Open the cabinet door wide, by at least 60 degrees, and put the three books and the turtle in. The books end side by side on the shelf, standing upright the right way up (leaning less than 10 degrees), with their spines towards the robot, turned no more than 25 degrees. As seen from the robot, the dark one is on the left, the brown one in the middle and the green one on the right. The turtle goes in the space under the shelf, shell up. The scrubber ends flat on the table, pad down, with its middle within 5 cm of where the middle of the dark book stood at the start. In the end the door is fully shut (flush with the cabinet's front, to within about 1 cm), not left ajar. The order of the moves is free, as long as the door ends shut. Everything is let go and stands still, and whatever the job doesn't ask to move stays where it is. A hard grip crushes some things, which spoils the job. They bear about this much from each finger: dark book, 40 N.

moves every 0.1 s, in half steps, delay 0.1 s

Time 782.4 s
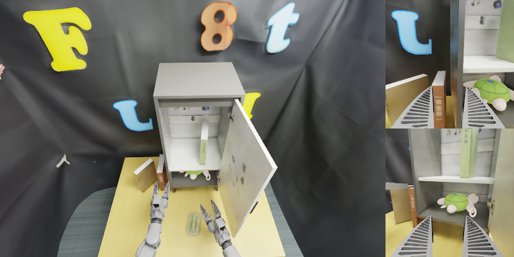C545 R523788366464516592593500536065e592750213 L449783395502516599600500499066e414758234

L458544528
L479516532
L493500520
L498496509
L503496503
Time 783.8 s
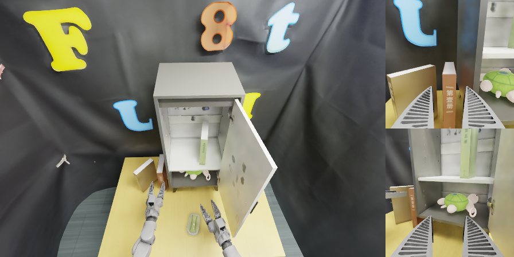C545 R523788366464516592593500536065e592750213 L443790401501517599600498499066e414760239

L505532554513500500500
L501540577517500501500
L499536582512500502500
L499528580506500502500
L500518562504500501495
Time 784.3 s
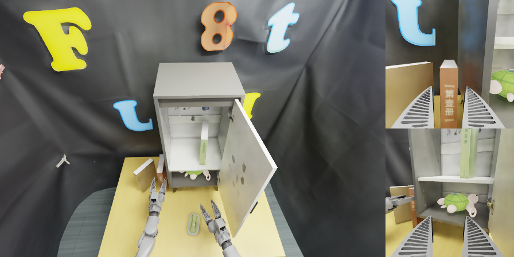C545 R523788366464516592593500536065e592750213 L444800417501509600600498499066e419765252

L501512545502500501495
L504504524502500501490
L504500508502500501490
L504500501500500503490
L504502498500502503490
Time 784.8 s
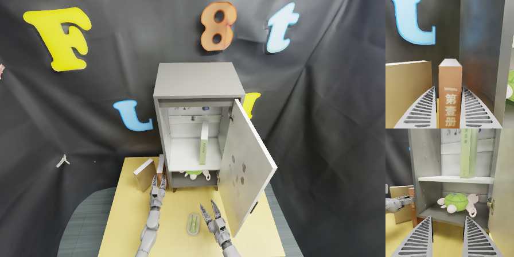C545 R523788366464516592593500536065e592750213 L444801422501507600600498499050e421766260

L504502498499502502490
L503502500499500502490
L501492496499500502495
L501480490500500500495
L499474489500500500495
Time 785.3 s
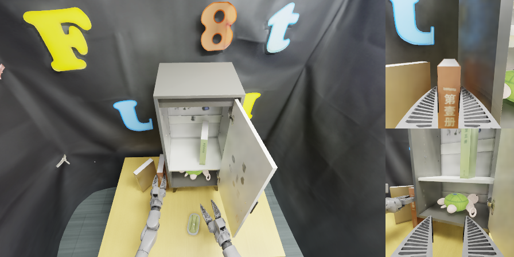C545 R523788366464516592593500536065e592750213 L445799422502507600600499498045e421766259

L495474488500500500505
L496484492
L495496496
L496502499
L496500499
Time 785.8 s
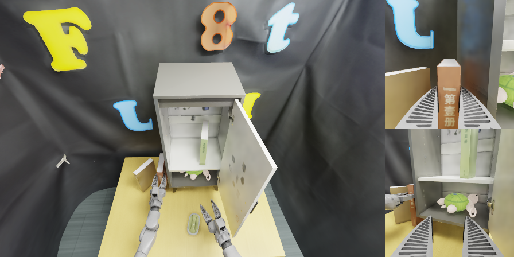C545 R523788366464516592593500536065e592750213 L445796420502507600600499498045e419765256

L496500499
L496500499
L497500500
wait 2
L496494489
L495488475500498500500
L491476445499494502500
L489466420497492500500
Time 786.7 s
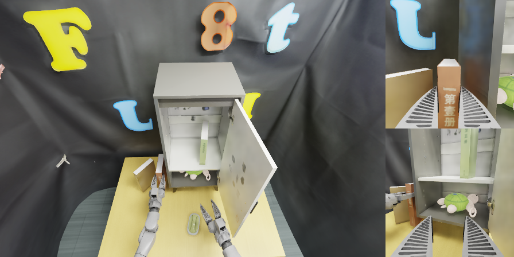C545 R523788366464516592593500536065e592750213 L443793415499507600600499501045e418764249

L493456393497492500500
L497454375497494500500
L505450369
L512446367499498502500e503444375
L527440374e509438383
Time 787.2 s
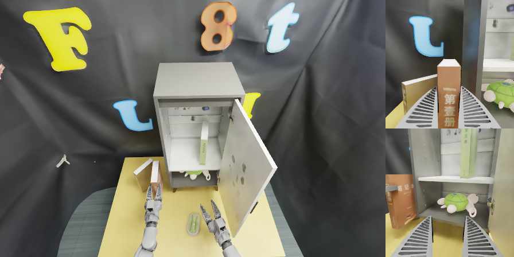C545 R523788366464516592593500536065e592750213 L442778387494507600600499506045e415754225

L533434379502502501500
L543420398506506502500
L555410413507508501500
L566396433510512501500
L575392448511514499500
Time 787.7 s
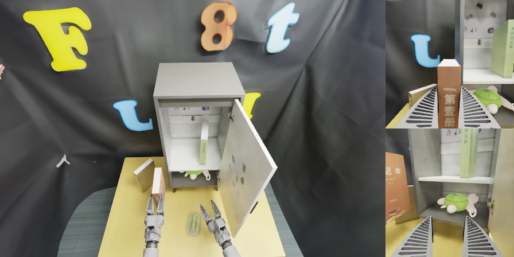C545 R523788366464516592593500536065e592750213 L453756364499502600600499501045e415740206

L578386469514514499500e508480478
L578382484516514500500e512502492
L575386510516512500500
L576386527517512498500
L567394564517508498500
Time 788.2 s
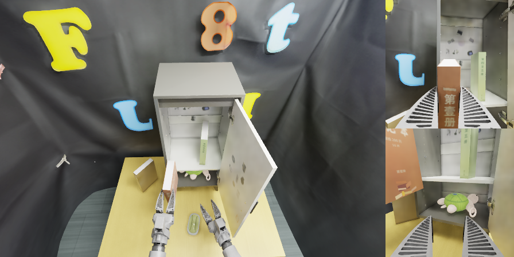C545 R523788366464516592593500536065e592750213 L473729362511490599599498489045e418743210

L558404590516504500500
L543422617512500502500
L533436632507498501500
L535454636497498500500e597580696
L542462634489500501500e603548704
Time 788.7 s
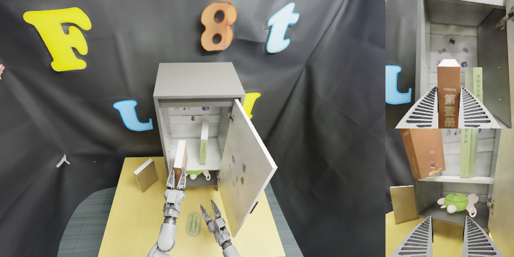C545 R523788366464516592593500536065e592750213 L486716390513488598599499487045e433767246

L549466632483500502500
L557468631480500502500
L562476619484498500500
L562482609487498500500
L551500582493498499500
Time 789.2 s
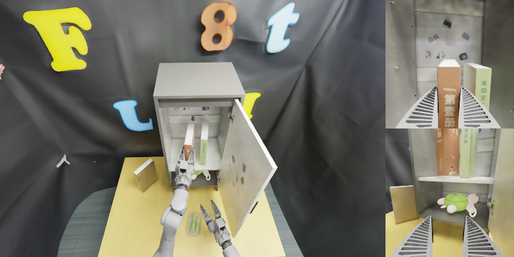C545 R523788366464516592593500536065e592750213 L499715421512505599599498488045e454768286

L537506559497498500500
L519514534
L510512516
L503504505
Le491498505
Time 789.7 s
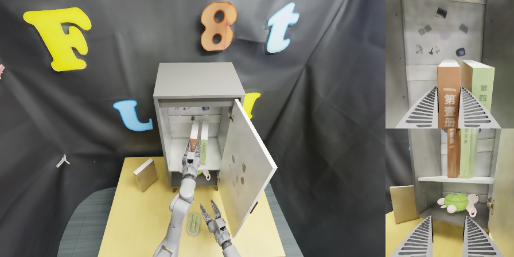C545 R523788366464516592593500536065e592750213 L504718429511507599599498489045e459764293

Le492498506
hold
hold
hold
L501500498500500500514
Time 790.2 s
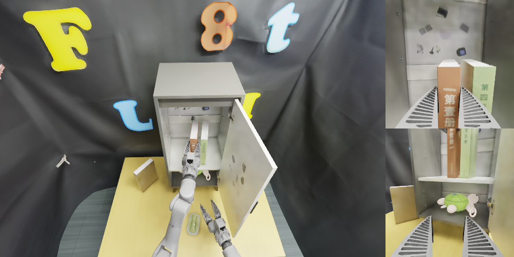C545 R523788366464516592593500536065e592750213 L504718429511507599599498489045e458764293

L497500500500498500508
L496500486
L495500472
L489504444e483516470
L483510421e477522452
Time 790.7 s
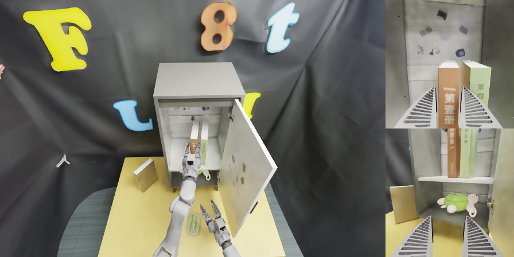C545 R523788366464516592593500536065e592750213 L503717423510506599600498491052e456766289

L466526406497504500518
L444540401497504500518
L416562419496504502511
L399578437496508502500
L389584455496508502500
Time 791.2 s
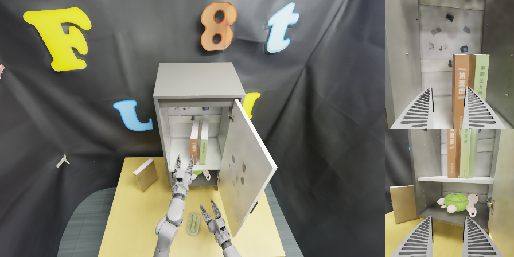C545 R523788366464516592593500536065e592750213 L486726403513507599599498487068e443770267

L393588463493508502500
L395588472493510502500
L395586480494510501500
L392592488493512502500
L393592494493514502500
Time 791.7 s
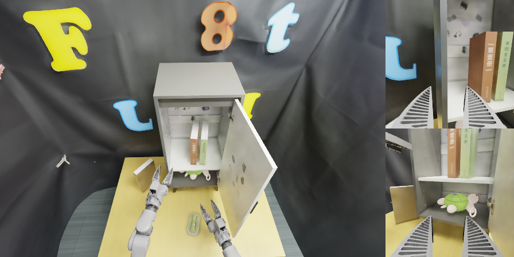C545 R523788366464516592593500536065e592750213 L457745398521511597598499479068e424765239

L391590505492516501500
L392588514490518502500
L386580514492516504500
L384572510495514503500
L380570497497508500500
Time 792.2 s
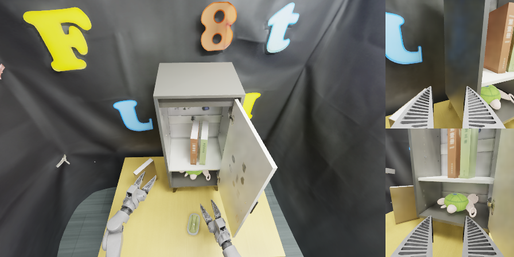C545 R523788366464516592593500536065e592750213 L429767400535518592593499464068e412758236

L378566487
L381568484
L382566485
L402558502
L422550516
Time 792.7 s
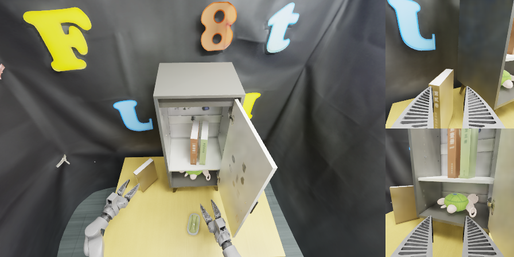C545 R523788366464516592593500536065e592750213 L400785397536518591593498464068e406755242

L460528526
L486512530
L499502520
L499500507
hold
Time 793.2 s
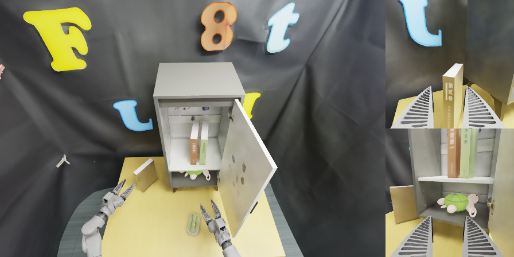C545 R523788366464516592593500536065e592750213 L395789401536518592593498464068e404755250

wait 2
L504506511
L509512520503500500500
L515522544
L521532562507500498500
L520526564507500498500
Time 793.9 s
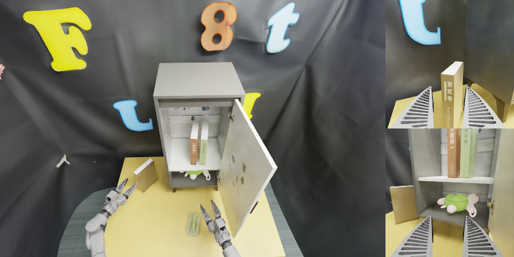C545 R523788366464516592593500536065e592750213 L399795409536516592593499463068e405756257

L516518555
L514514546
L512514541
L510512535501498498495
L508508528501498498495
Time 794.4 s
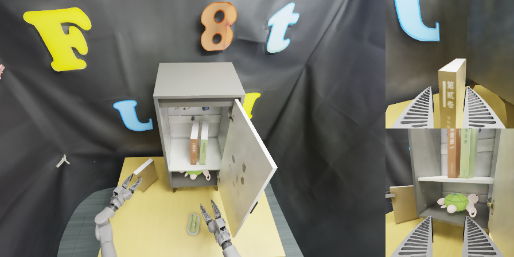C545 R523788366464516592593500536065e592750213 L403800420536515592593499463067e407757269

L506504515500500500490
L502500507500500500490
L499500502500500500490
L500502500500500500490
L500500500500500500490
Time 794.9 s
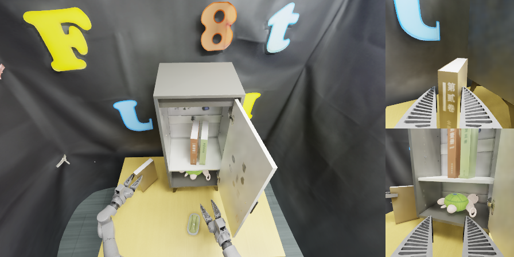C545 R523788366464516592593500536065e592750213 L403801421536515592593499464048e407757272

L500500500500500500490
L500500500500500500490
L500500500500500500495
L498496499500500500490
L497490497500500500495
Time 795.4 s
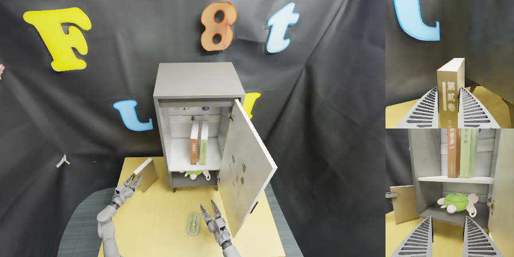C545 R523788366464516592593500536065e592750213 L404800422537515592593499463042e407757272

L497484495500500500490
L495482493500498500490
L492478494501498498495
L494476492501498498495
L492478494501498498495
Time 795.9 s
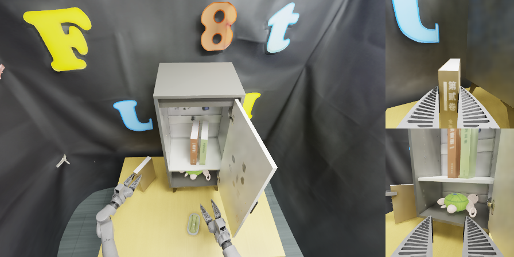C545 R523788366464516592593500536065e592750213 L404797420536515592593500463040e407757269

L494482495501500498505
L493488496
L494492498
L496494499
L496494499
